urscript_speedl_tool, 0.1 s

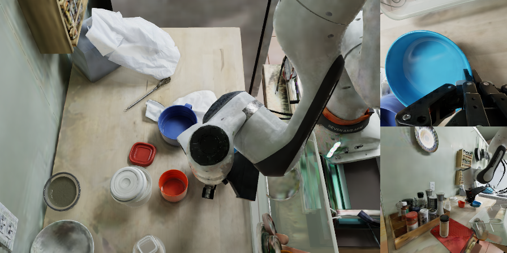R 54 954 443, 7 96 27, -21 28 -94, 4. Camera 1012, 0 85 53, 100 0 0

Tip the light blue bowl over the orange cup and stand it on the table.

speedl(in_tool([0.003, 0.005, 0.030, 0.00, 0.00, 0.00]), a=5)
rq_move(254)
